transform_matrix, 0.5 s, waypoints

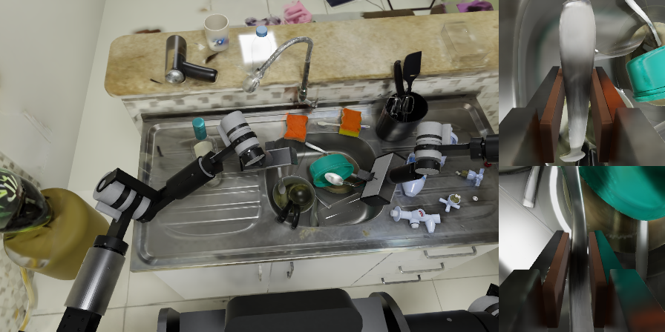R 454 -308 126, 31 25 -92, 85 -50 15, 10. L 527 -61 189, 43 -29 -86, -7 -96 28, 13. Camera 5 46 1108, 49 -2 -87, -7 -100 -2
right matrix: 0.422 0.853 0.307 0.454 0.829 -0.500 0.251 -0.308 0.368 0.149 -0.918 0.126; gripper: 0.010
left matrix: 0.901 -0.074 0.428 0.527 0.056 -0.957 -0.286 -0.061 0.430 0.281 -0.858 0.189; gripper: 0.013

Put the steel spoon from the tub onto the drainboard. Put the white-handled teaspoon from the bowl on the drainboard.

right matrix: 0.425 0.849 0.314 0.481 0.825 -0.506 0.252 -0.220 0.373 0.152 -0.916 0.196; gripper: 0.000
left matrix: 0.974 0.096 0.205 0.433 0.168 -0.914 -0.369 0.026 0.152 0.393 -0.907 0.199; gripper: 0.000
